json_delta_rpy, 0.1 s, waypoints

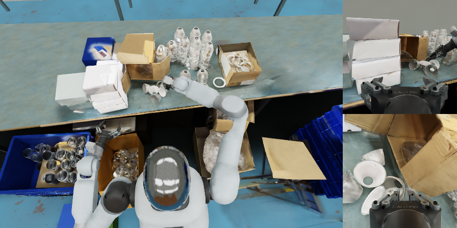R 745 24 58, 60 38 -70, 79 -43 44, 20. L 414 329 148, 93 -25 -27, -25 -97 2, 101. Camera -48 -19 1166, 44 0 -90, -4 -100 -2

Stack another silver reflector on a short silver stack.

{"right": {"position": {"x": 4.3, "y": -0.3, "z": -4.9}, "rotation": {"roll": -0.1, "pitch": -0.1, "yaw": -0.2}, "grip": 0.00}}
